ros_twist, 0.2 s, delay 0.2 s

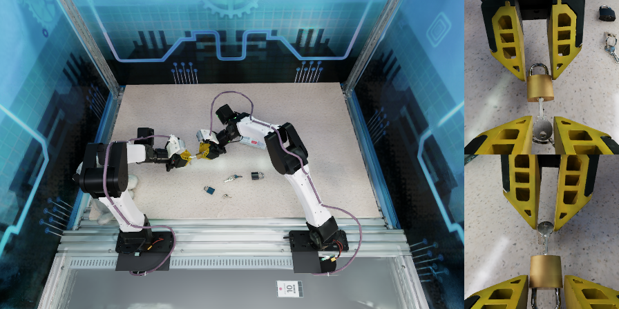R 341 116 49, -32 78 -53, 93 35 -4, 23. L 321 173 54, 23 -84 -49, -96 -28 3, 14. Camera -190 -7 946, 51 0 -86, -1 -100 -1

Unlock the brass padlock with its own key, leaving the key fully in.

right_twist: {linear: {x: 0.002, y: 0.000, z: 0.001}, angular: {x: 0.00, y: 0.00, z: 0.00}}
right_gripper: {position: 0.000}
left_twist: {linear: {x: -0.002, y: 0.000, z: -0.005}, angular: {x: 0.00, y: 0.01, z: 0.01}}
left_gripper: {position: 0.000}
